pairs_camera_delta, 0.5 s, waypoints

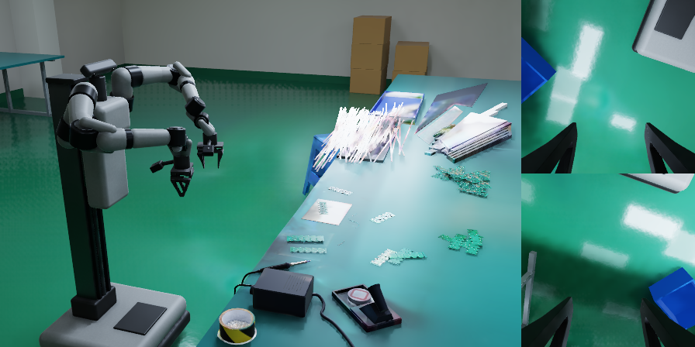R -275 61 1877, 0 94 34, 3 -34 94, 55. L -200 -33 2135, 1 94 34, -100 1 0, 55. Base. Camera 819, 0 -94 -34

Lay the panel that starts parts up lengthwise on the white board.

R: position x=+0 y=+0 z=+0 rotation rx=+0.0 ry=+0.0 rz=+0.1 grip=+2 | L: grip=+2 | base forward=+24 left=+0 turn_left=+0.0
